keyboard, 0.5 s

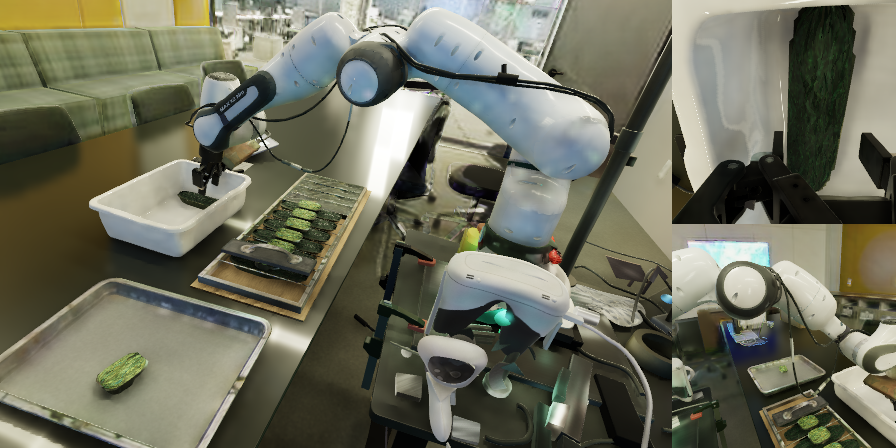R -320 510 1021, -20 96 19, -33 11 -94, 59. Camera 586, 6 50 86, 99 -12 0

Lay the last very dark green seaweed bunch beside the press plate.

> f28 w2 q1 x1
